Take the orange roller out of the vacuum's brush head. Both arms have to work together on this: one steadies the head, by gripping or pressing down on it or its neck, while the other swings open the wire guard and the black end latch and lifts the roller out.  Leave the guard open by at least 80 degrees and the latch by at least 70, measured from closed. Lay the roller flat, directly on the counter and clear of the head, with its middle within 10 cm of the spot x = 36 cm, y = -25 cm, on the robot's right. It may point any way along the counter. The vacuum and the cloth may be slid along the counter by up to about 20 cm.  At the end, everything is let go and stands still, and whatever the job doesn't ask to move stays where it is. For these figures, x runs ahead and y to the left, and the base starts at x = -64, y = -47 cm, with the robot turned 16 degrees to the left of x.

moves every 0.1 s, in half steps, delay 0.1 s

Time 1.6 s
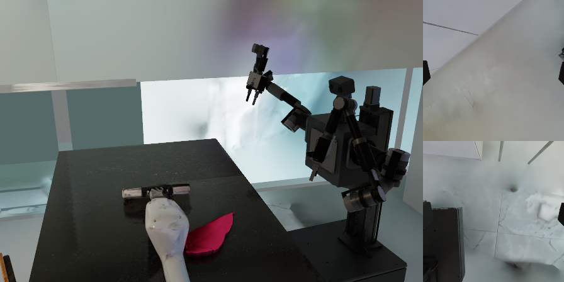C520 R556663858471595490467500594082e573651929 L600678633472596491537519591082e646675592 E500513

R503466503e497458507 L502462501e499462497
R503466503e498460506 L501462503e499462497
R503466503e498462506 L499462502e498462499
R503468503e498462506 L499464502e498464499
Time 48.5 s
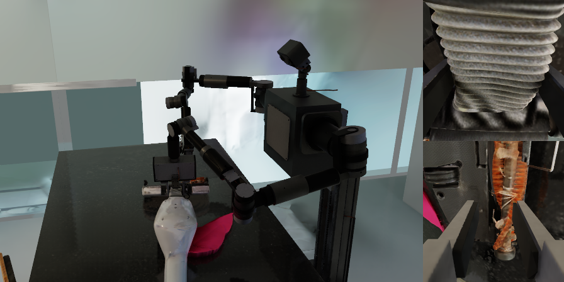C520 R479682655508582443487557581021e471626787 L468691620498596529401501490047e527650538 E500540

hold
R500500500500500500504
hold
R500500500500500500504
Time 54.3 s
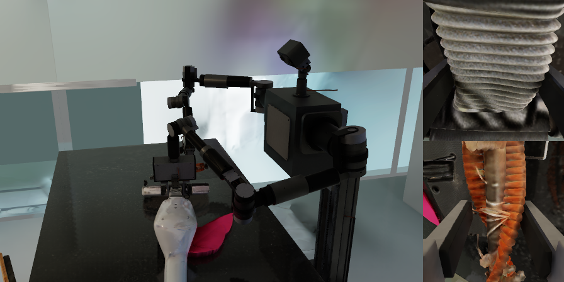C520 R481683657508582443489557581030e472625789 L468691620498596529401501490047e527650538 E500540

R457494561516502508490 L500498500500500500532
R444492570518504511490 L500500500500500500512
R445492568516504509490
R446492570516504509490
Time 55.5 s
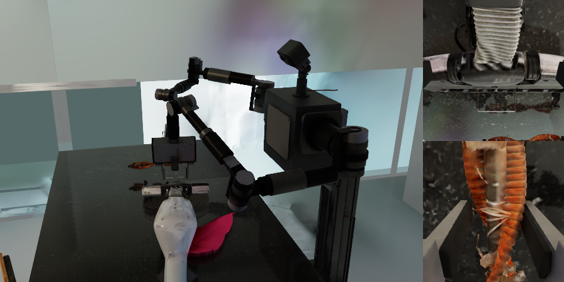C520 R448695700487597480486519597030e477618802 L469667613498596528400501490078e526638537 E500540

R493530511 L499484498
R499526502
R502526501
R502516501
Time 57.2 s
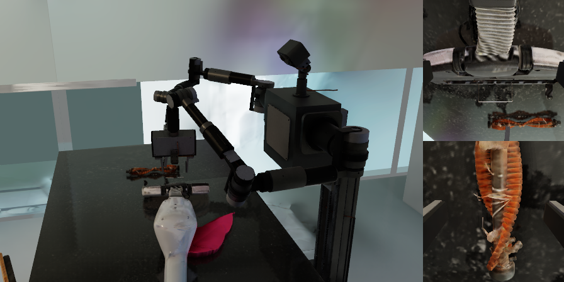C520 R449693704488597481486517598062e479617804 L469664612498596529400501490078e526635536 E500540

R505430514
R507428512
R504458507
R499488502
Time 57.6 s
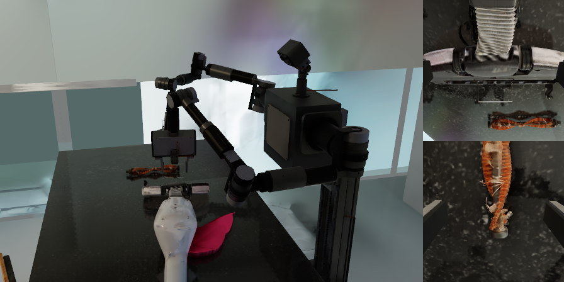C520 R450679706487597480486518597062e481612806 L469664612498596529400501490078e526635536 E500540

hold
hold
hold
hold
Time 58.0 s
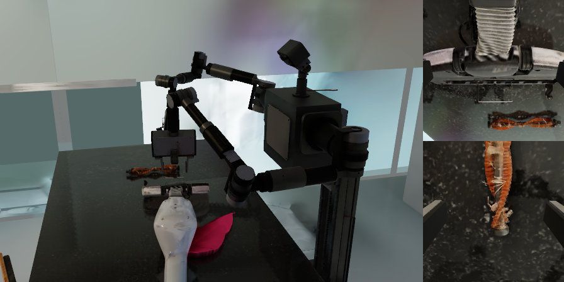C520 R450679706487597480486518597062e481611807 L469664612498596529400501490078e526635536 E500540

hold
hold
hold
hold
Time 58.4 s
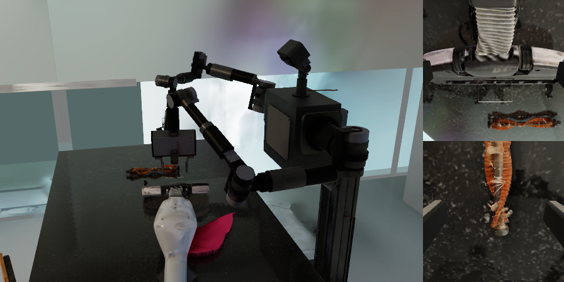C520 R450679706487597480486518597062e481611807 L469664612498596529400501490078e526635536 E500540

hold
hold
hold
hold
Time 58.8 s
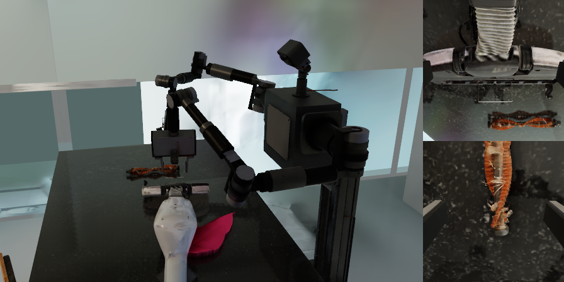C520 R450679706487597480486518597062e481611807 L469664612498596529400501490078e526635536 E500540

done
